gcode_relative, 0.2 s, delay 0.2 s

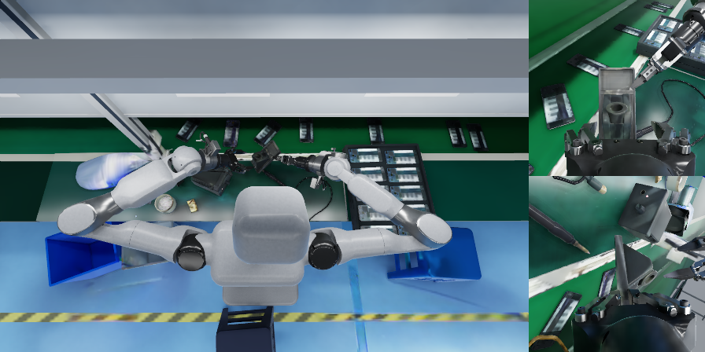R 397 -69 167, 38 77 -51, -22 62 75, 11. L 372 39 199, 28 -69 -66, -89 -45 10, 77. Camera -36 -21 1188, 32 0 -95, -1 -100 0

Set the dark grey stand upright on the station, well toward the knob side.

T1 G91 G1 X-0.5 Y0.0 Z-0.2 A0.0 B0.0 C0.0 S0.0
T2 G91 G1 X3.2 Y-2.9 Z-2.3 A0.0 B0.0 C0.0 S75.4
